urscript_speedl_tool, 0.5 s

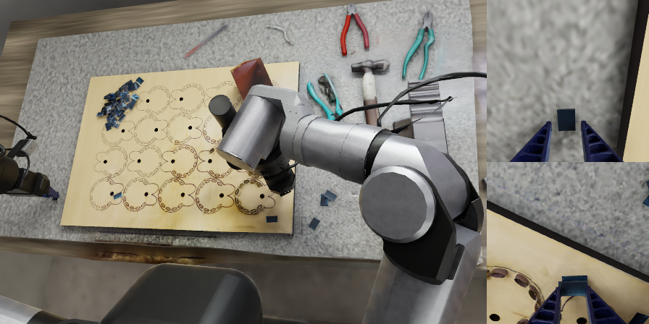R -155 830 223, 0 100 0, 42 0 -91, 23. L -764 854 233, 0 100 0, 100 0 -9, 27. Camera 870, -26 92 30, 96 27 0

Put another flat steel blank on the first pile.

speedl(in_tool([-0.001, 0.000, 0.005, 0.01, 0.00, 0.00]), a=5) # right
rq_move(255) # right
speedl(in_tool([0.000, 0.000, 0.002, -0.01, 0.00, 0.00]), a=5) # left
rq_move(186) # left
